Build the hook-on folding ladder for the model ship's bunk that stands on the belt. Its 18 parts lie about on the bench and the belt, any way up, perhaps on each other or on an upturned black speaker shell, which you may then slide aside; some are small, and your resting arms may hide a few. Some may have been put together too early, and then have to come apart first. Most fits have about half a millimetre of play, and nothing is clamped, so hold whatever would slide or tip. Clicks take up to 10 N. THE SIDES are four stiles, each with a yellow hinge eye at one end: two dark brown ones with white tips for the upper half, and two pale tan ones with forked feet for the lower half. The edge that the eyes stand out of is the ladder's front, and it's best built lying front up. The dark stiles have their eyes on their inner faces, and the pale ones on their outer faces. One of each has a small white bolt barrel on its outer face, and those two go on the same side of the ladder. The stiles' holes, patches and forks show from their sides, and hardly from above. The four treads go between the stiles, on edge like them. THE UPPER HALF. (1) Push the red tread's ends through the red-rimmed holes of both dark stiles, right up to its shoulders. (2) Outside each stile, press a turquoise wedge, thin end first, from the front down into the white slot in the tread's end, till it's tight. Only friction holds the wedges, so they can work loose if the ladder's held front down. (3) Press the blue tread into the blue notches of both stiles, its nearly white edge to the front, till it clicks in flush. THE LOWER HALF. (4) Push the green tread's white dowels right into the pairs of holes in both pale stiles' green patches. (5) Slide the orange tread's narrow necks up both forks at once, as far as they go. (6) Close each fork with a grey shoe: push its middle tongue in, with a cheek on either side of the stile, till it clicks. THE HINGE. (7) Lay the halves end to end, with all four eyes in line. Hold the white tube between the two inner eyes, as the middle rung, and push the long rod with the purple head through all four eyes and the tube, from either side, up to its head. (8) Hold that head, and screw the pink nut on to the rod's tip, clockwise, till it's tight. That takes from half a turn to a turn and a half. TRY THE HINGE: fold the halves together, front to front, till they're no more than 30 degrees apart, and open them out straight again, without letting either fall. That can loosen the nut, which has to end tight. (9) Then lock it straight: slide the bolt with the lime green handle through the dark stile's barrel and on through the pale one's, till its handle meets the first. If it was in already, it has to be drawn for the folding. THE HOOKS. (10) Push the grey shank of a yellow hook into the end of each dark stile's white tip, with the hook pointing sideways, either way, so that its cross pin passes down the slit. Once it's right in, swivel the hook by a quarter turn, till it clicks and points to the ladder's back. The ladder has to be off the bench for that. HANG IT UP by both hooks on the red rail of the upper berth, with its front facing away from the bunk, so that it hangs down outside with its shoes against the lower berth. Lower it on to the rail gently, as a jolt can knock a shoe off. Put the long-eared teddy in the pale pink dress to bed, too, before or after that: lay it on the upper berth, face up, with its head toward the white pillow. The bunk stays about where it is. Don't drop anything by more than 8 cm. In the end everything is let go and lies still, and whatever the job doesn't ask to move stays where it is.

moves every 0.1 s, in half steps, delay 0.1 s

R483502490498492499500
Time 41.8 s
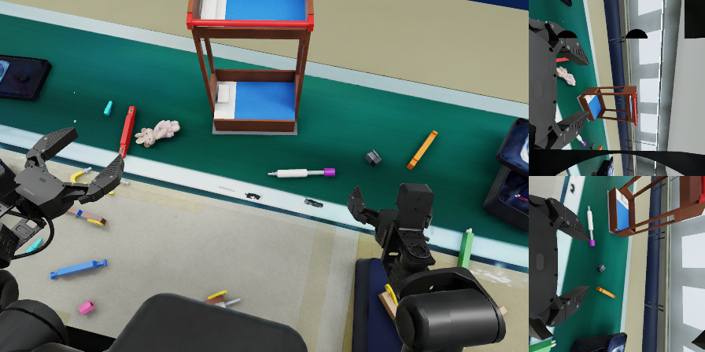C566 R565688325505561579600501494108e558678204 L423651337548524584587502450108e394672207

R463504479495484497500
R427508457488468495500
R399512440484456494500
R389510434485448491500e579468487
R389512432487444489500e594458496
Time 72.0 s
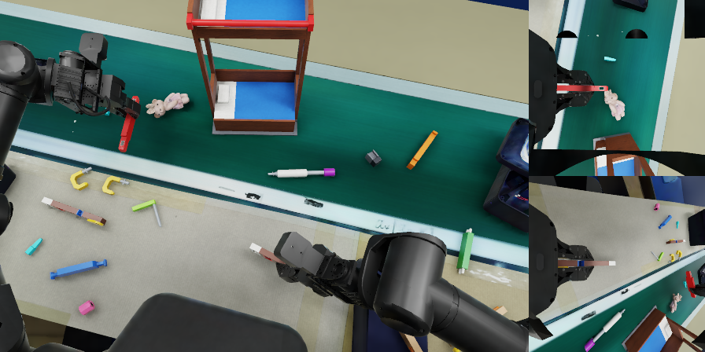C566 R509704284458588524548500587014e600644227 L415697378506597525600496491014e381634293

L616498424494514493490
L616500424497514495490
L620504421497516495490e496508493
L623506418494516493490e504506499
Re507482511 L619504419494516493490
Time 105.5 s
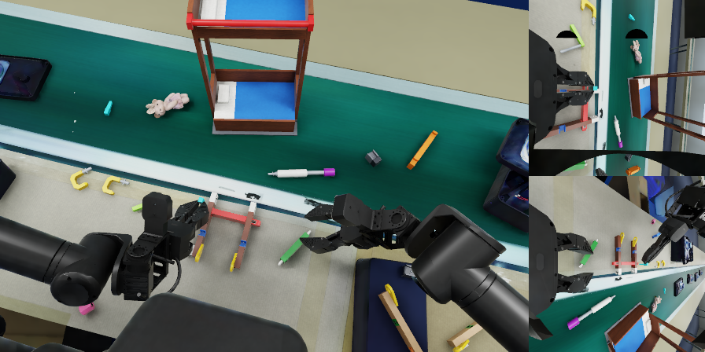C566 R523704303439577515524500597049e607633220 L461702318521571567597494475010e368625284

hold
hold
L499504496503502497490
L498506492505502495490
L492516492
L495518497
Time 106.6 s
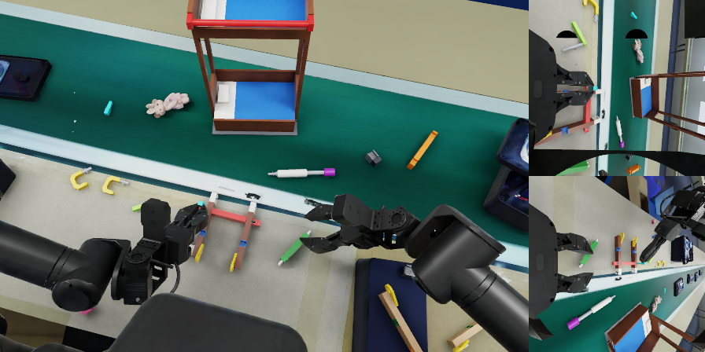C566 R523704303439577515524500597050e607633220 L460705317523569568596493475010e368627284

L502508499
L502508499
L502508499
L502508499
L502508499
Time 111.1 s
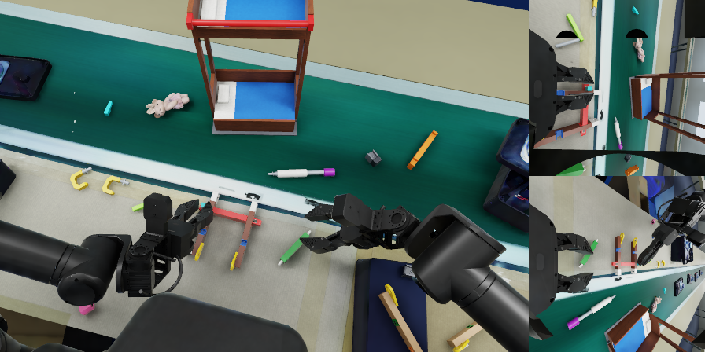C566 R523704303439577515524500597050e607633220 L461707320525569568596490475023e366628281

L459450486502498501500
L436454533506498500500
L421464575508496500500
L405470602511492501500
L406472608511492501500
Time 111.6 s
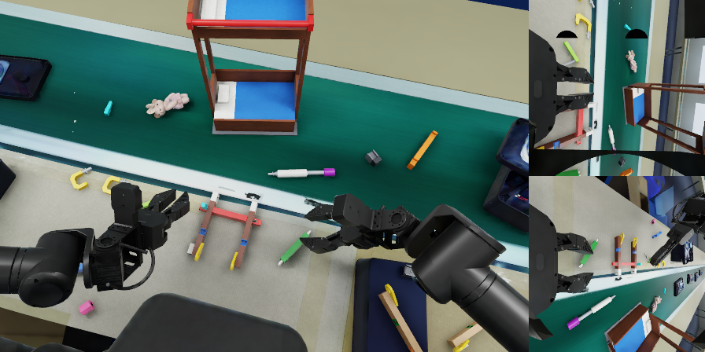C566 R523704303439577515524500597050e607633220 L444698329524566571597492476023e354619262

L403482611511492503508
L403486611513492503508
L400494607511492503512e497484497
L400496605509492504508e500486508
L401502603509494504507
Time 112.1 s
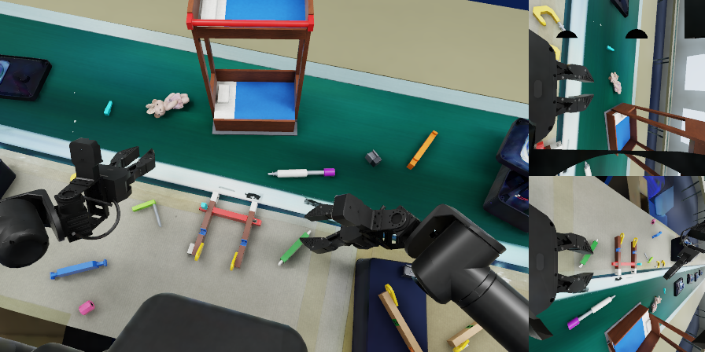C566 R523704303438577515524500597050e607633220 L423695353519561577598495480033e351616254

L403502602509494502500
L403508602509494502500
L404514604511494503500
L405530602511492503500
L405544596509492502500
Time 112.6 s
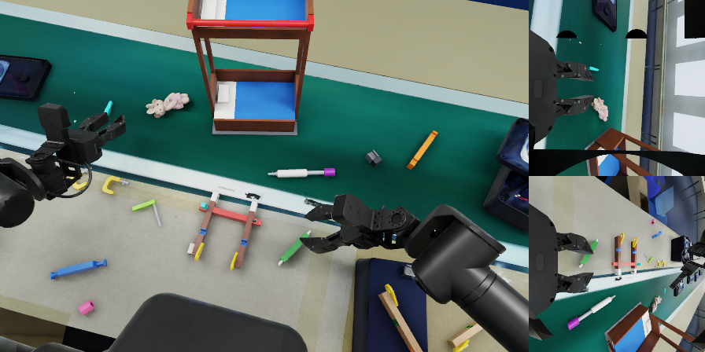C566 R523704303438577515524500597050e607633220 L397698382515553584599497484038e354618263

L423556574505496503500
L434558557503496505500
L464540528
L485516506e505516503
L498504499e498510492
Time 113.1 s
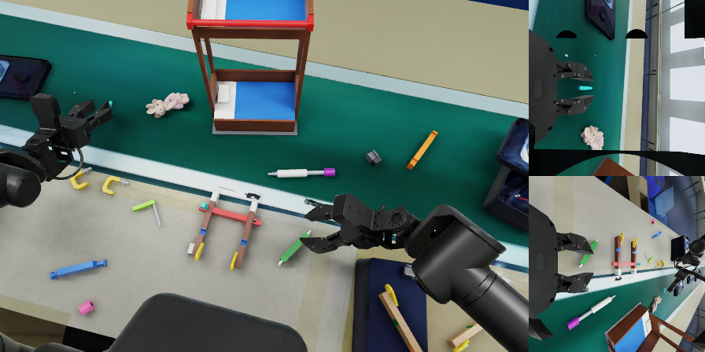C566 R523704303438577515524500597050e607633220 L385707394512551585599500486038e360623274

hold
hold
hold
hold
hold
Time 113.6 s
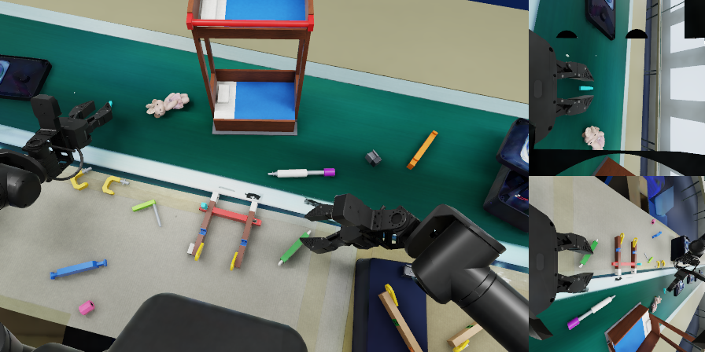C566 R523704303438577515524500597050e607633220 L385708394512551585599499487038e360624274

hold
hold
L501506504
L500514506
L505528511502502499500
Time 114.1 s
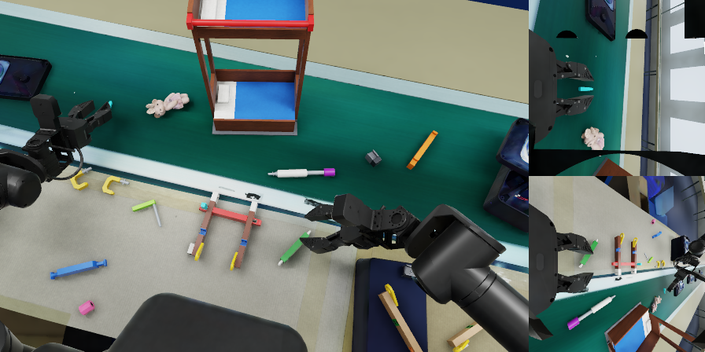C566 R523704303438577515524500597050e607633220 L384709394511550586599499487038e361625275

L504542515
L502540508
L501524502
L500512500500502500461
L502506499499502498461
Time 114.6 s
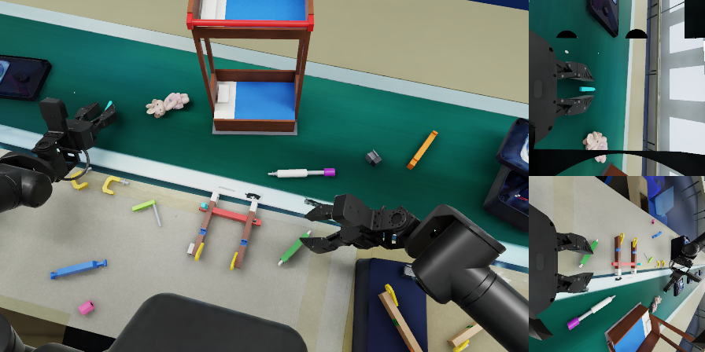C566 R523704303438577515524500597050e607633220 L385715397513549586599499486029e365629278

L499504498498500501471
L502502499498500501490
L504502499500500500490
L501502498500500500490
hold
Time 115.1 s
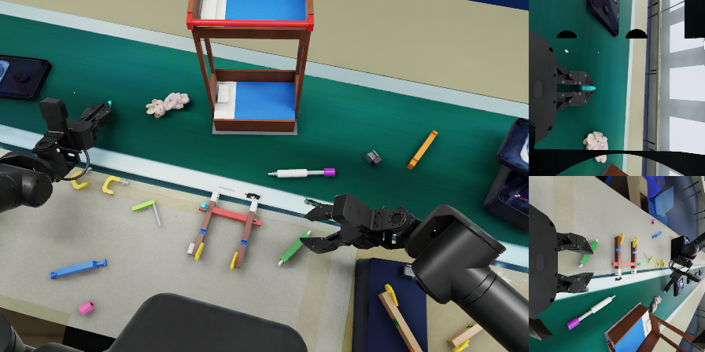C566 R523704303438577515524500597050e607633220 L385715397513550586599499486011e364628278

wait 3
L502482499
L502464499
L522434511501508512490
L545416521502516524490
L583412534503528541490
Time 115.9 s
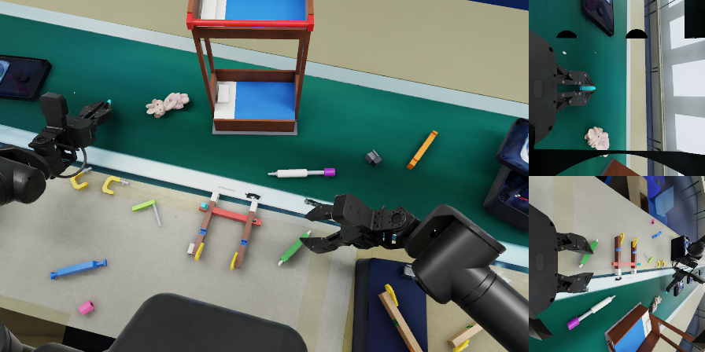C566 R523704303438577515524500597050e607633220 L389707397512553584597509480011e362624277

L606426534500538556490
L617438519501544558490
L612450499503544557490e514488523
L604472472501546558490e513494519
L610484454498548556490
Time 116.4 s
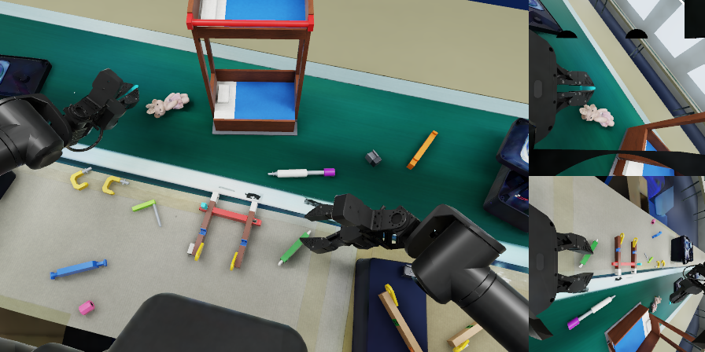C566 R523704303438577515524500597050e607633220 L415696397512561578563556447011e365617282

L605492445498550556490
L607490443498552556490
L603494435498552556490
L604494433498554554490
L598496426496556555490e542486541
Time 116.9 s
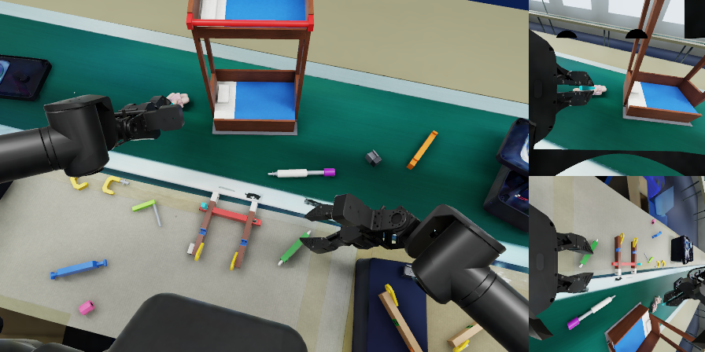C566 R523704303438577515524500597050e607633220 L440696381511570571497572430011e373613291

L596498425496556555490e551478544
L596504417495556551490
L594500417497558550490
L588498417497560550490
L587498415497562550490
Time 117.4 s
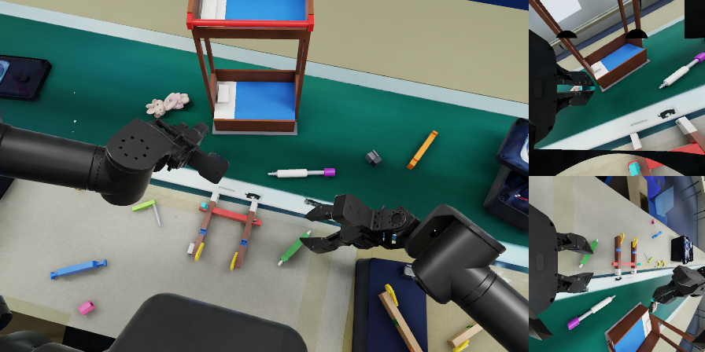C566 R523704303438577515524500597050e607633220 L465696360511578562432551448010e390602302

L578498411498560548490
L577498407498560546490
L568502399497558542490e596452512
L563500396498554538490e592464504
L554506384497550534490
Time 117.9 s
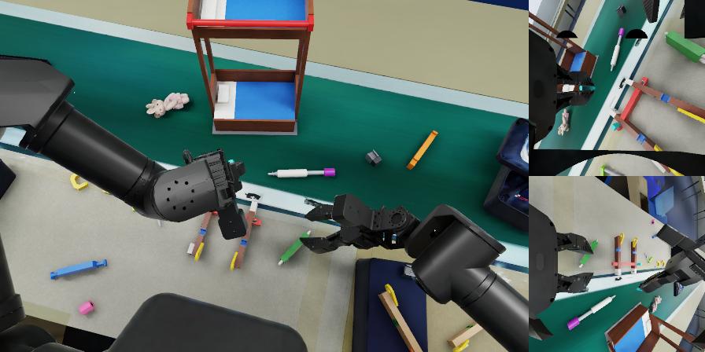C566 R523704303438577515524500597050e607633220 L482696337509583555403519488011e414588308

L554504378498548530490
L543512389496542526490
L538516403497538521490e566516499
L521524447499520511490e531536508
L508534477497506503490
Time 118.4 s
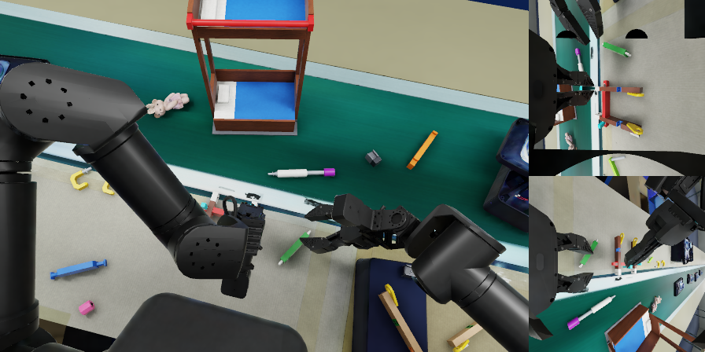C566 R523704303438577515524500597050e607633220 L493700310509586550403495525011e434585307

L501520498
L502506499e497514505
Le493510504
hold
hold
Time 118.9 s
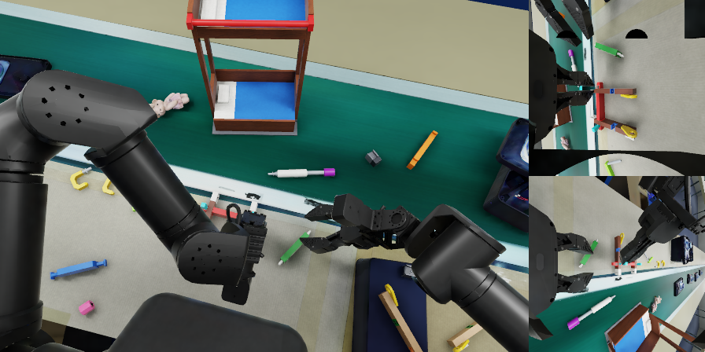C566 R523704303438577515524500597050e607633220 L493703309508586550403494525011e435590309

hold
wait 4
L500506500
L499512498502500499490
L498516499
L497516497e488536509
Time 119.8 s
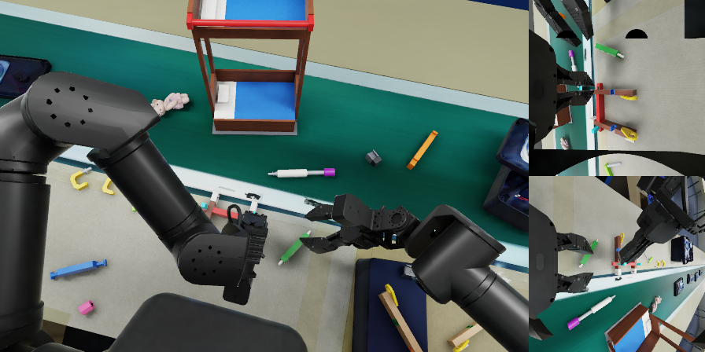C566 R523704303438577515524500597050e607633220 L493705309508586550403495525011e435592309

L498514499e480540511
L497514497
L501510498
L500506500
L500508500e485528506
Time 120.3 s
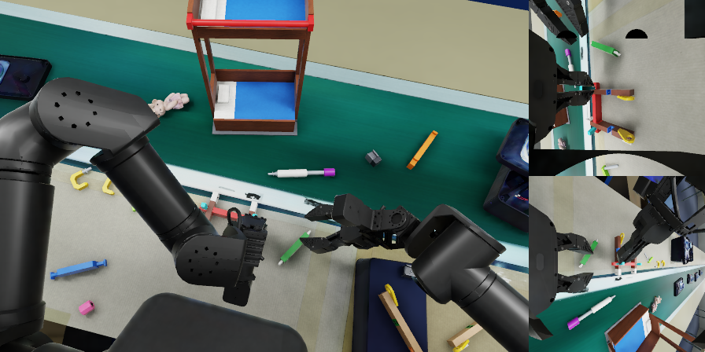C566 R523704303438577515524500597050e607633220 L493707309508586550403495525011e433597310

L500510500e481532507
L498512499
L500510500
L500506500
Le494512502
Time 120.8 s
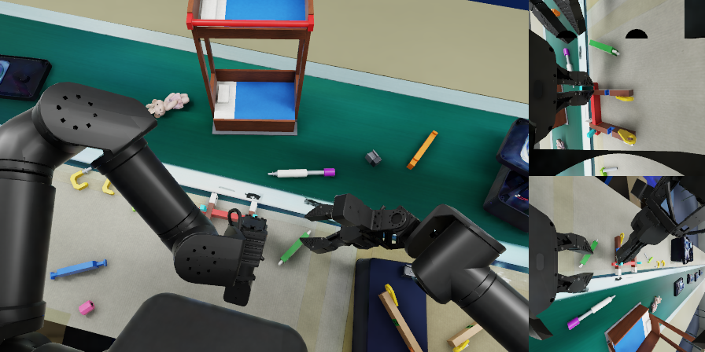C566 R523704303438577515524500597050e607633220 L493709309508586550403495525011e431601311

Le492510502
hold
hold
hold
L500502500500498500490
L500506500500494500490
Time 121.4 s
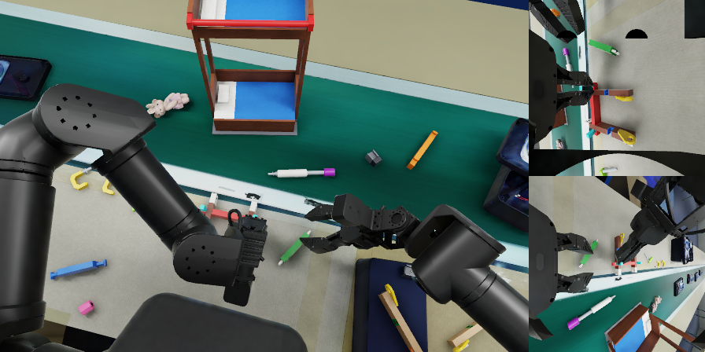C566 R523704303438577515524500597050e607633220 L493709309508586550403495525011e430603311

L501508502500494500490
L500508500501494498490e492528502
L500504500501496498514e486528502
L499504498498498501509
L499502498498500501507
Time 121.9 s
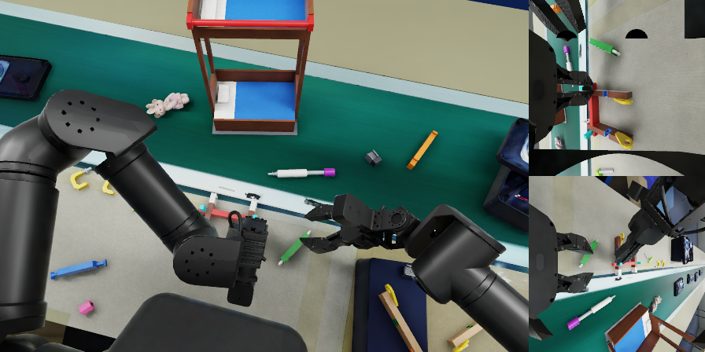C566 R523704303438577515524500597050e607633220 L493710310507586551402495521017e430607312

hold
L503492520501500504500
L510484537502500508500e492498500
L511484532503498503481e490506501
L507494513500498500481
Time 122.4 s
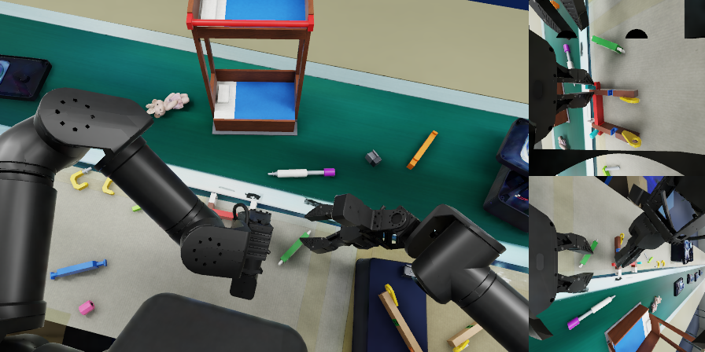C566 R523704303438577515524500597050e607633220 L494709313504586552403492521016e429606312

L500500500500500500488
L500500500500500500490
L499502498498500501490
L497506497498500501490e490516501
L497508497e490520501
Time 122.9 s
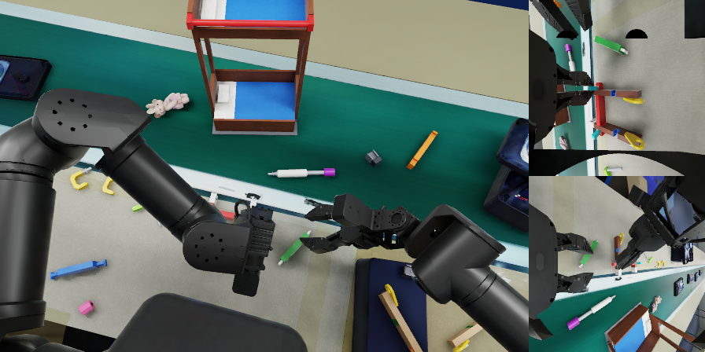C566 R523704303438577515524500597050e607633220 L494708314504586552403492521011e428607312

L497510495
L497510495
L495510497
L498506499
L501504502
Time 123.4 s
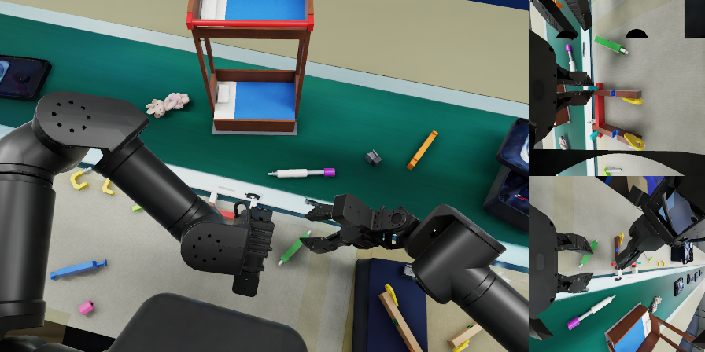C566 R523704303438577515524500597050e607633220 L494708314504585552402492521011e427610312

L500504500501500502514e492516500
L500504500500500500514e492518500
L499506498498500499512
L502500501500500500505
hold
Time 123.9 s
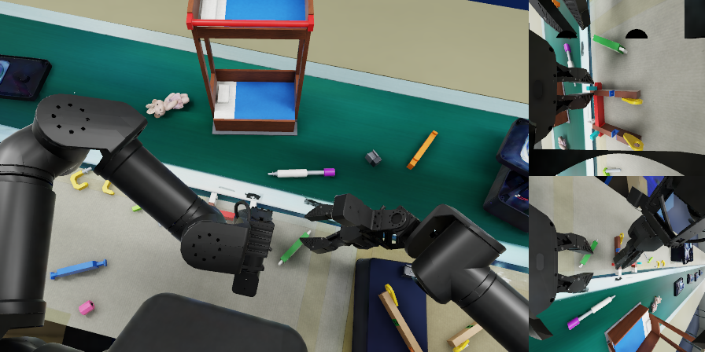C566 R523704303438577515524500597050e607633220 L494709314504586552403492521023e426611312

hold
hold
hold
L500484492
L499468482
L486454471499496488500
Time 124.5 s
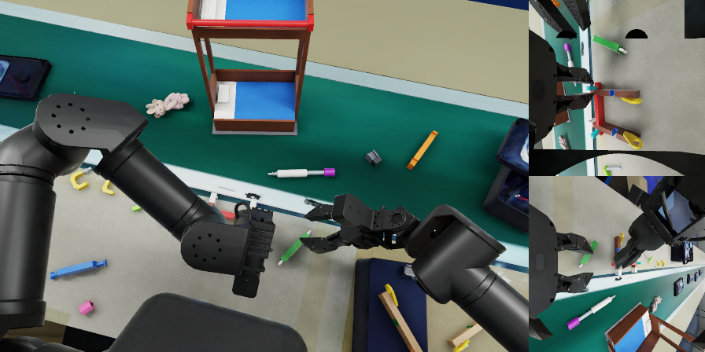C566 R523704303438577515524500597050e607633220 L494707312503586551403491521023e421612311

L472446464498490478500
L436468463493476458500
L413492467490466440500
L382512459480460439500
L372514455474458441500e249550343
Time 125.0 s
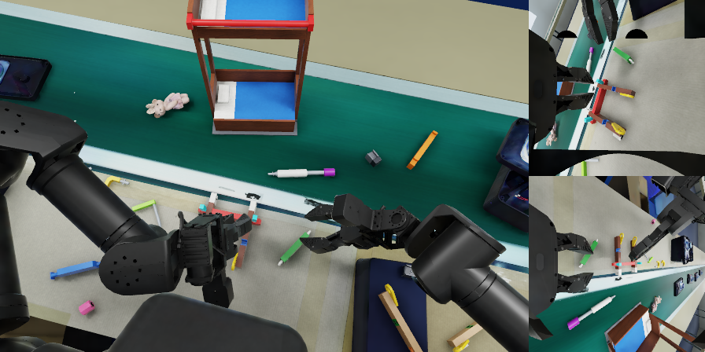C566 R523704303438577515524500597050e607633220 L479699306529581551406535498023e392614297

L366510457469454444500e247526249
L364510455463452446500
L362500462461448446500e376496104
L354492464457444445500e457476129
L339488470454438450500e510452202
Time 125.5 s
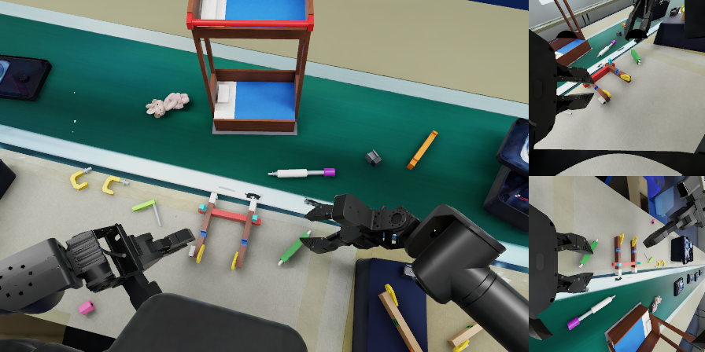C566 R523704303438577515524500597050e607633220 L450702296546580539436560453023e352617242

L328488475452438461500e533438297
L334500482456446483509
L353506477454452491509
L358506473453452496516
L358506473451452501512e507442494
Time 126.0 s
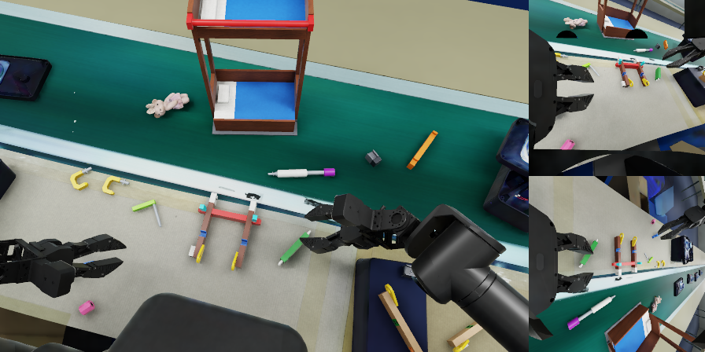C566 R523704303438577515524500597050e607633220 L411700288548584526484537408033e355606205

L360506473452448513508e503432505
L359508467452448523500
L393514471462458522500
L417524483470468520500
L462516489484484510500e492486525
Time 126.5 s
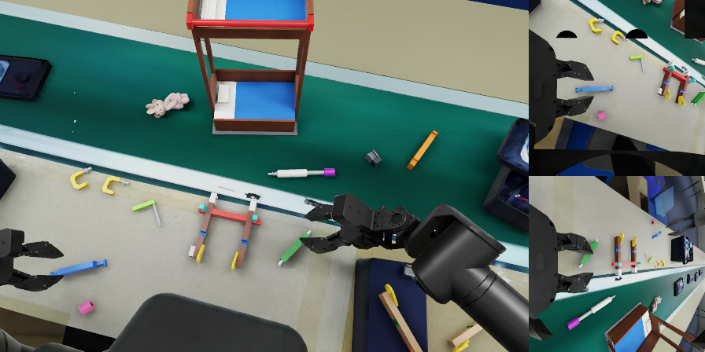C566 R523704303438577515524500597050e607633220 L381704281527596507523501403041e356596205

L489504499497496503500e497488511
hold
hold
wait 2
R487496499488504509500 L500506500
R476490496478510518500 L500512500
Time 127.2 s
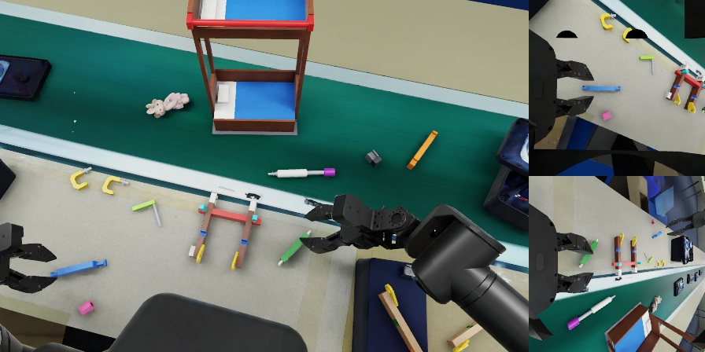C566 R522704303437576513525504597050e606635222 L379705281525597506525500403041e355595208

R460478496458516530500 L502528499
R447472495442520540500 L502538499
R443468503439520541500 L503542497
R442470499434518538500 L501544498
R442468499433514536493 L502532499
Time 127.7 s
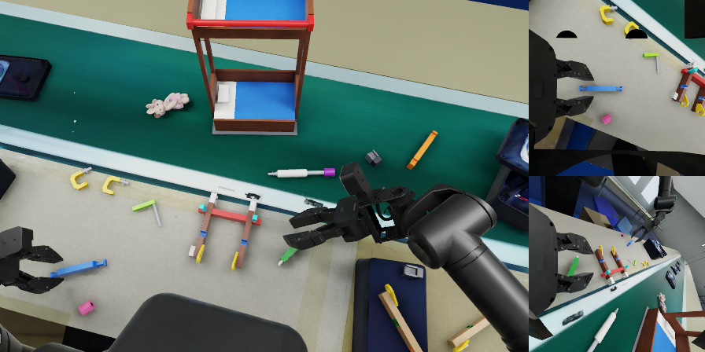C566 R511698300418556493530554579050e600641231 L380713281525597506525500403041e354597212

R440466499431512537493 L502520499e494502518
R442468501429508535490e431540568 L500510500500500500460e497496511
R442470499428504534493e425534569 L499504496498500501460
R438468500430502531500 L499500498500500500468
R439470497431498529500 L500500500500500500487
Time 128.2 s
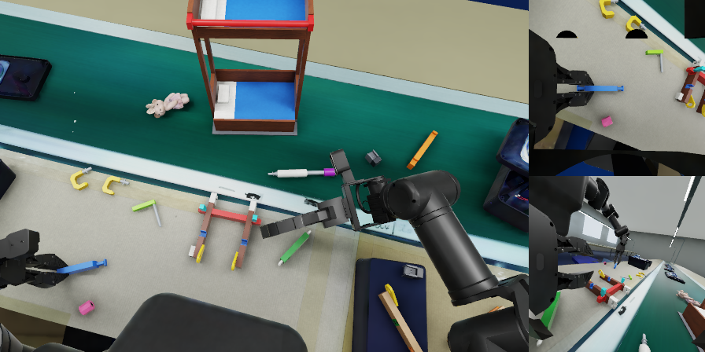C566 R495689298404513475508598519039e584650247 L380716281525597506525499403014e353598215

R443482495459496517500 L500500500500500500487
R448496493485498506500 L500500500500500500487
R471496493e500492506 L500480500
R491498496e512484507 L500460500
R504508499 L520446507509508487490
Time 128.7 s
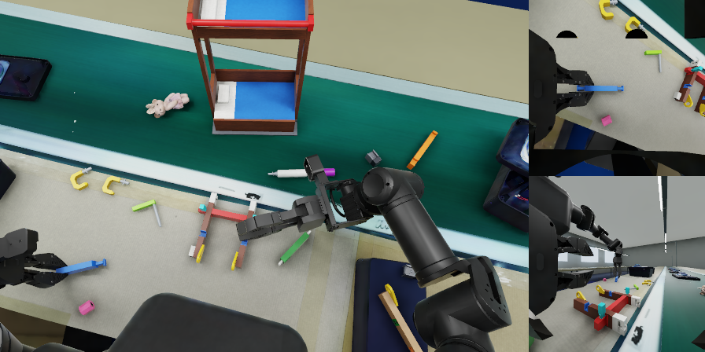C566 R485686296404499472499600500038e575651255 L380713281526596505525499403014e353598213

L545442513518518475490
L571456525528530464490
Re510484506 L595472531536540455490e486536524
Re512482507 L612478532542546464490e480538542
R504504499 L618480531543546474490
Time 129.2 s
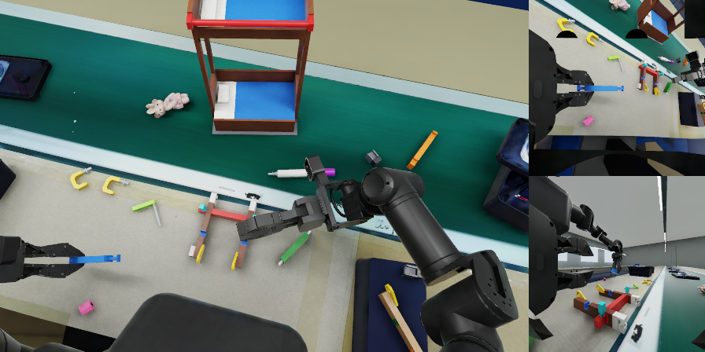C566 R485686296404500472500600500038e576649256 L401702287557581517497523403014e353602214

L631472533549544473490
L632470535554542471490
L632470535558538468490e486546572
Re510482506 L632470535561536465490e489542590
Re510482508 L628472530564532467490
